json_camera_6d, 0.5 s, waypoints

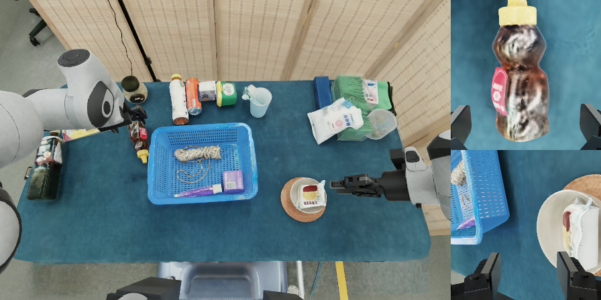R 321 105 661, -73 14 67, 67 39 64, 44. L -335 -81 826, 1 39 92, -95 29 -11, 85. Camera 834, -1 -38 -92
{"right": {"position": [0.321, 0.105, 0.661], "rotation": [0.170, -0.911, 0.375, 0.666, 0.387, 0.637], "gripper": 0.044}, "left": {"position": [-0.335, -0.081, 0.826], "rotation": [0.311, 0.876, -0.369, -0.950, 0.290, -0.112], "gripper": 0.085}}

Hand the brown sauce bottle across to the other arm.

{"right": {"position": [0.315, 0.103, 0.652], "rotation": [0.161, -0.913, 0.376, 0.668, 0.381, 0.639], "gripper": 0.045}, "left": {"position": [-0.335, -0.081, 0.826], "rotation": [0.311, 0.876, -0.369, -0.950, 0.290, -0.112], "gripper": 0.085}}
